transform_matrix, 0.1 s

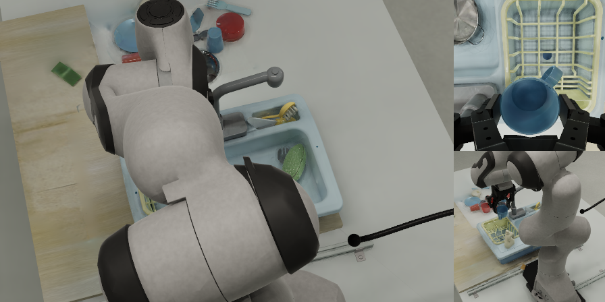R 389 28 197, -2 -2 -100, 3 100 -2, 56. Camera -243 109 1294, 45 -12 -88, -26 -96 0
matrix: -0.999 0.032 -0.020 0.389 0.033 0.999 -0.016 0.028 0.019 -0.016 -1.000 0.197; gripper: 0.056

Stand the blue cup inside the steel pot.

matrix: -0.995 -0.104 -0.006 0.344 -0.104 0.995 -0.006 0.011 0.007 -0.005 -1.000 0.198; gripper: 0.015
